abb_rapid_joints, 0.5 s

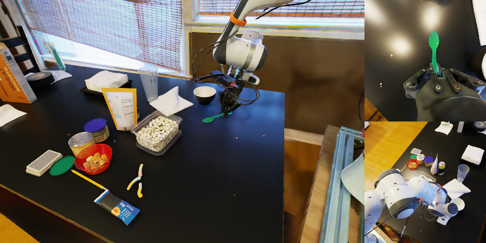R joints -24 36 1 -124 44 153 54, 500 -184 20, 14 29 -95, 88 -47 -2, 17. Camera 201 499 515, 50 -63 -59, -80 -60 -5
MoveAbsJ [-24.0,35.6,0.5,-123.8,44.3,153.1,54.0], vmax, fine, tool0;
g_MoveTo 17.2;

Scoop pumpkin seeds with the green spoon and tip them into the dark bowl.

MoveAbsJ [-25.0,35.4,1.9,-124.7,44.3,155.3,54.1], vmax, fine, tool0;
g_MoveTo 0.2;
